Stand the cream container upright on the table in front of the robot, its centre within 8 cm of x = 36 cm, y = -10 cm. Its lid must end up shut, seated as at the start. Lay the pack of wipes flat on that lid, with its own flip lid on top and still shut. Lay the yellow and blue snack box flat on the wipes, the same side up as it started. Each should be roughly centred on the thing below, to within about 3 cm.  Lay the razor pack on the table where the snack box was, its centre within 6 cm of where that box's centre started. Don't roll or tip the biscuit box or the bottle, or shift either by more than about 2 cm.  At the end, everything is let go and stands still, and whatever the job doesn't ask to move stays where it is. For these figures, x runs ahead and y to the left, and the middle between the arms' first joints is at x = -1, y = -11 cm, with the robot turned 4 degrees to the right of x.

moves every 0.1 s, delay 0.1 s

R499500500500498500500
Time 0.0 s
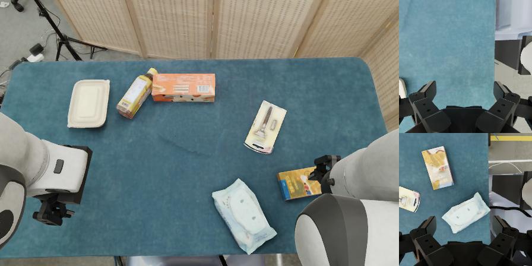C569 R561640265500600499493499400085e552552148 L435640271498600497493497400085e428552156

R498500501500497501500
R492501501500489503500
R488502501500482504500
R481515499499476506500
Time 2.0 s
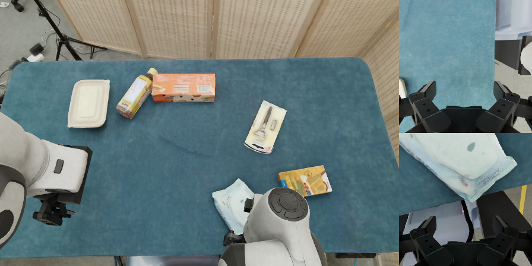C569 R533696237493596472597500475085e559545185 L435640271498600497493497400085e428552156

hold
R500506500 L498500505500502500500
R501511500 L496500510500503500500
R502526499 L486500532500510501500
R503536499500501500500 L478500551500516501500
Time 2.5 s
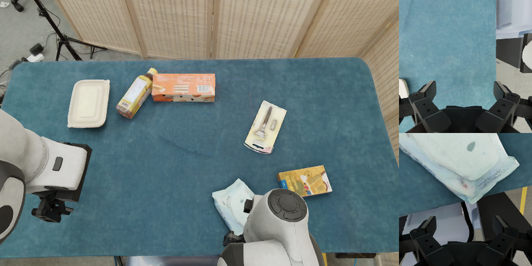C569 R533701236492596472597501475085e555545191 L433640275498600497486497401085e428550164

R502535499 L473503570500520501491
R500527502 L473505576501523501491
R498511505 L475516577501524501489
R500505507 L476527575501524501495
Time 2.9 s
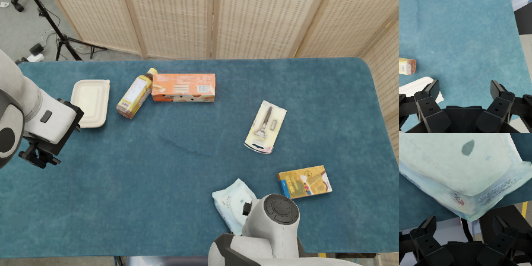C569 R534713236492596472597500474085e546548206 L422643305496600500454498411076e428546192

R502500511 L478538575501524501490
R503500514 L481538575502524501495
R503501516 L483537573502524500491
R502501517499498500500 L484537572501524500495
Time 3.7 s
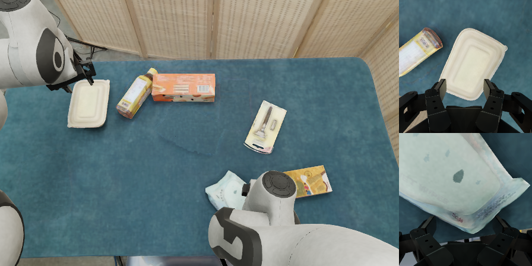C569 R536713252493596472598501479085e544552214 L408676362496600508407499464055e427570248

R501500534499495500500 L491536560501522499492
R501500533499495500500 L493534556501521499495
R502501527499496499500 L496524540501516499495
R502500522 L496516529500511499500
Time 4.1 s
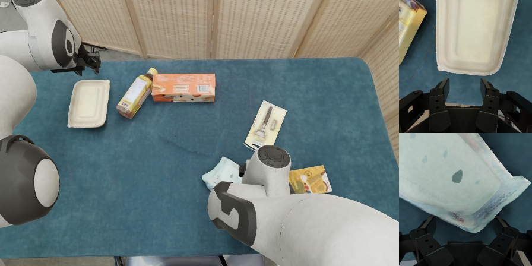C569 R536713266495596471599501486085e542554219 L405691384500599511400500494046e422591263

R501500510500499500500 L498506513500506499500
R500500503 L499501506
R500498496
R499496492
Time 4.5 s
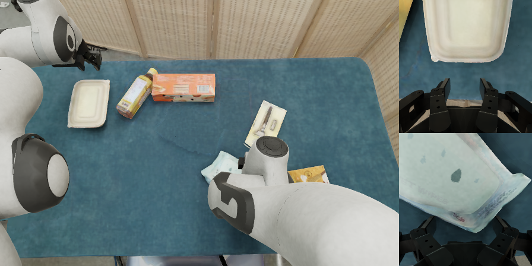C569 R537713268496596471599501487085e542554219 L404692388501599511400501499045e421599267

R499480493
R499466496
R500466498
R501477498
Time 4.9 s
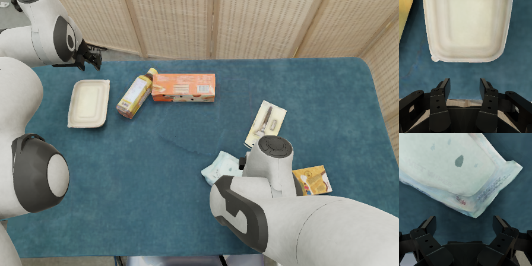C569 R536704266495596472599501487085e545551214 L405692388501599511400501499045e421599267

R502494499
R501498500
hold
hold
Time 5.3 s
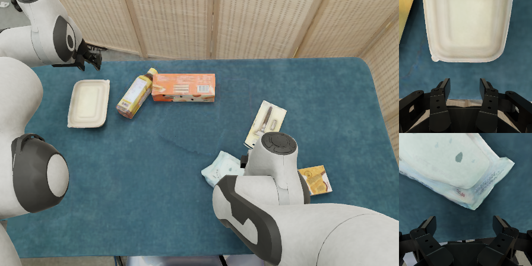C569 R536700266495596472599501487085e548549209 L404692388501599511400501499045e421600267

hold
R501498500500501499500 L500505500
R501497500500504499500 L499509500
R504497500501512500500 L498521500
R507497500502520500500 L497529501
R510499501503526500492 L498528501
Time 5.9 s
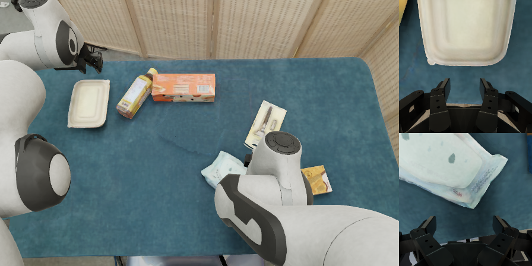C569 R538699266492596474595500470085e550549208 L404700387501599510400501499045e420602268

R510500501503529499492 L499520502
R509501501504530498491 L500506498
R509500500504530498500 L500501494
R508499499503529498493 L500500490
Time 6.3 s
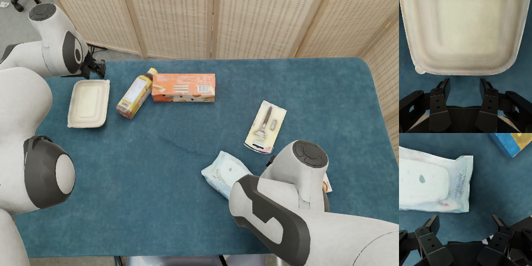C569 R542699267485597484573500432073e553547204 L404705387501599511400501499045e420605269

R509500499502530498495 L500500489
R509500500502530497493 L500500488
R508500499502530496500 L500499486
R508500499502530496493 L497499477500498500500
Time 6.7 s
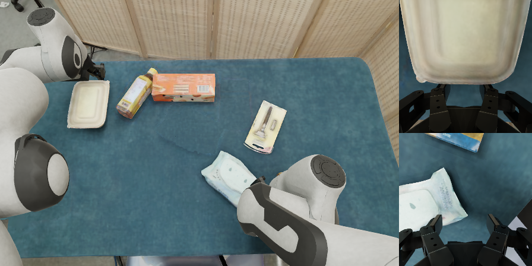C569 R546699267483598493536500407065e555546201 L404705382501599511400501499045e420598266

R508500499502529496500 L495499470500496500500
R508500499501529496493 L486500460500489501500
R506499499500530496500 L480500455501483501500
R507499500500530496493 L479499451501480500500
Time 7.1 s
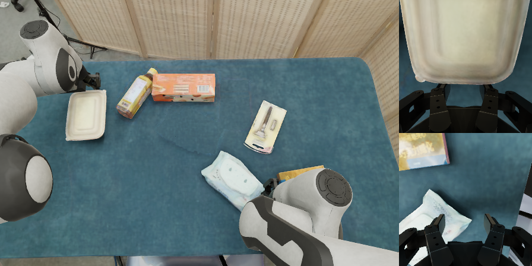C569 R549699267488599501492500400056e556546198 L398705368499599510401501484045e419587261

R507500499500530496500 L482499449501479500500
R506500499499529497493 L487499448500479500500
R505500499499528497500 L490499447500479501500
R504499501499524497495 L495499447500480501500
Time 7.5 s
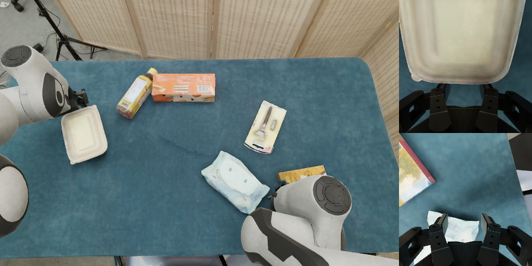C569 R552698267493600503450499414048e556546197 L392705347496600509411501454045e420574252

R504500500499520497500 L498499447501480501500
R502500500500512498500 L503499447501479500500
R501500500500505499500 L505499446501479500500
L510498447500479500500
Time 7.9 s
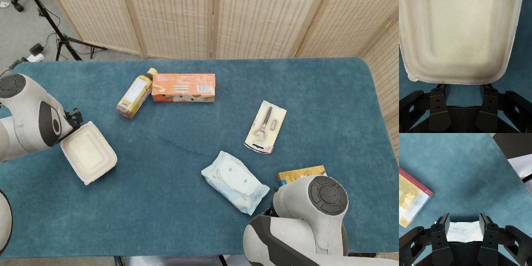C569 R553698267496600504434500424046e556546197 L392705329494599508426501432045e424566245

L513498448500479501500
L518498451501480501500
L521498453501481501500
L525499458501484500500
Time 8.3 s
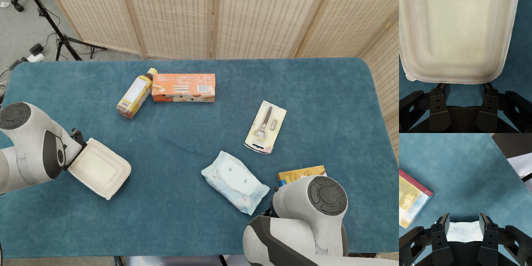C569 R553698267497600504434501425046e556546197 L400705306491599505453501412045e429557234

L528499462500486500500
L533499469500489501500
L535498473500492501500
L537498480501495500500
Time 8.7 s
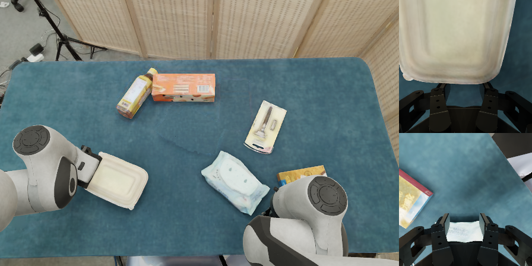C569 R553698267497600504434501425046e556546197 L414705293490599504467500406045e434553227

L537499481501497500500
L537499484
L540499485
L539499486
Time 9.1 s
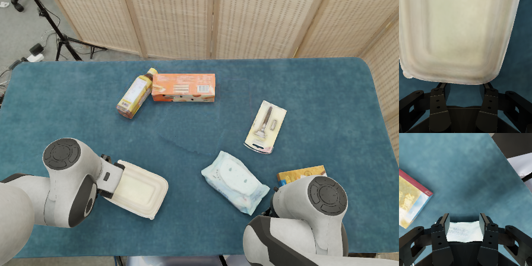C569 R553699267497600504434501425046e556546197 L430705287489599504469501405045e437551221

L538500485
L538500485
L538499486
L533499487
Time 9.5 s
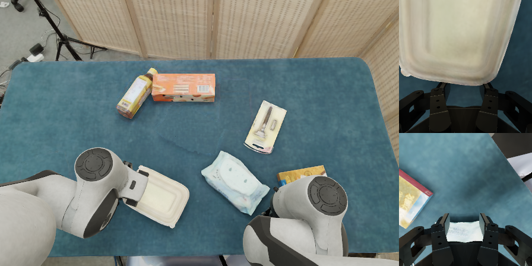C569 R553699267497600504434501425046e556546197 L446705282489599504469501405045e440550218

L528499489
L519500491
L514500493
L507499495
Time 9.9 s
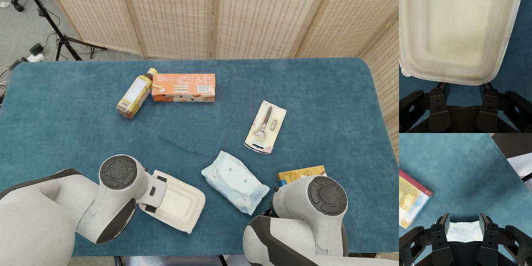C569 R553698267497600504434501425046e556546197 L456705278489599504469501405045e442550217

L503499497
L501499498
hold
L500500498
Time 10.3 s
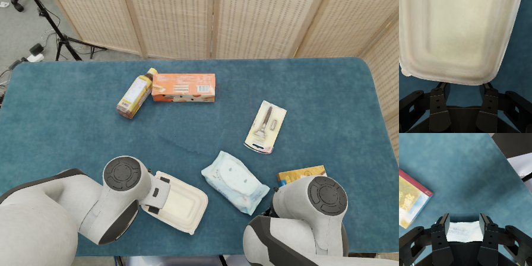C569 R553698267497600504434501425046e556546197 L456705278489599504469501405045e443550216

hold
hold
hold
hold
hold
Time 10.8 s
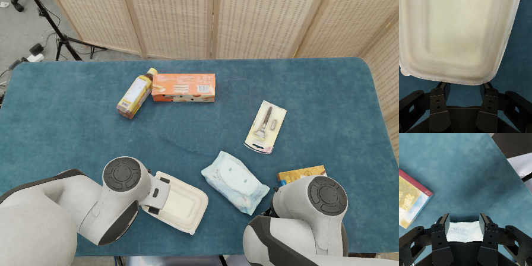C569 R553698267497600504434501425046e556546197 L456705278489599504469501405045e442549216

L496499501
L493498502
L491484503
L491471503
L496467502
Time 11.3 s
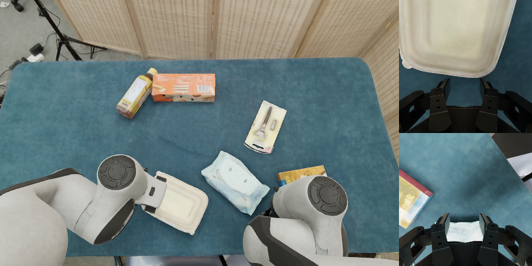C569 R553698267497600504434501425046e556546197 L454699279490599504470501405045e438548212

L499475501
L516491509499504499494
L529498518499507498494
L546501530498510497486
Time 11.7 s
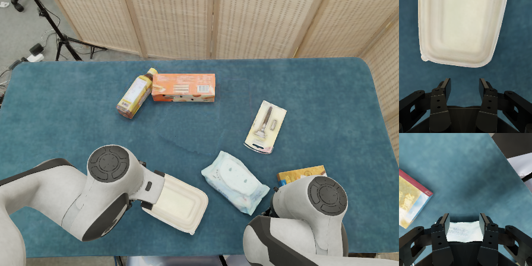C569 R553698267497600504434501425046e556546197 L457692281492600504466501406041e433546207

L554502535498512497490
L559500538497513496483
L558501537496513496490
L557503537496513496483
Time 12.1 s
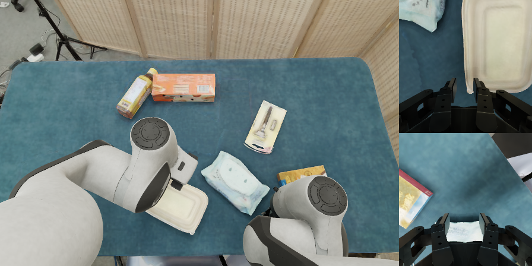C569 R553698267497600504434501425046e556546197 L480692294497600503450501414023e448551216

L558505537497513496491
L549511530497510497487
L539516524497508497495
L520513514498505498495
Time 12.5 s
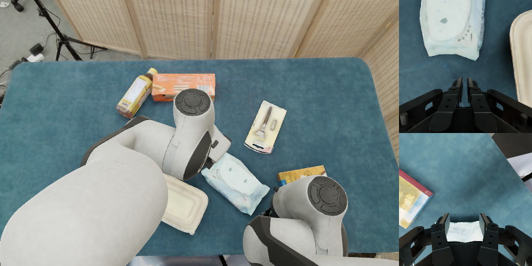C569 R553698267497600504434501425046e556546197 L502695307502600499436501423006e460559226

L510508508
L502502501
hold
hold
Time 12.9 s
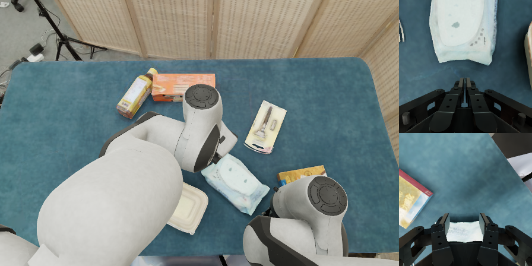C569 R553698267497600504434501425046e556546197 L506697310504600498434501425003e463562230

hold
hold
hold
hold
hold
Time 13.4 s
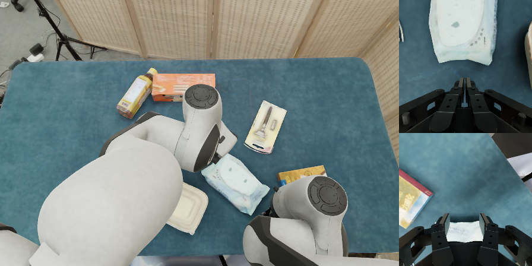C569 R553698267497600504434501425046e556546198 L506698310504600498434501425003e464563230

hold
R501505501 L501505500
R502510503 L501510501
R502522505500501500500 L501522501
R501530506 L501529501
R499528505 L502527500
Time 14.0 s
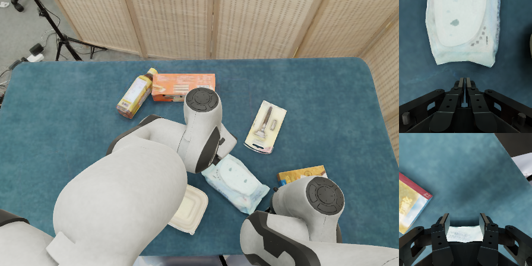C569 R554706268497600503433500426046e554548206 L506706310504600497434500425003e465566233

R498521505 L503519500
R496508506 L505507497
R495504506 L506503495
R493501506 L507501494
